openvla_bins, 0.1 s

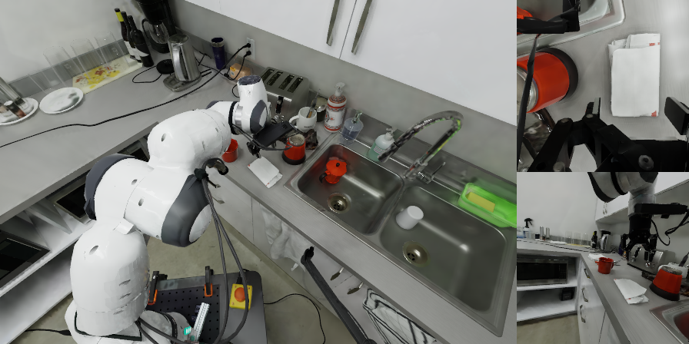R 34 -84 959, 18 56 81, -81 55 -20, 73. Camera 862, 0 -59 -81

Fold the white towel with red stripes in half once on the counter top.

done
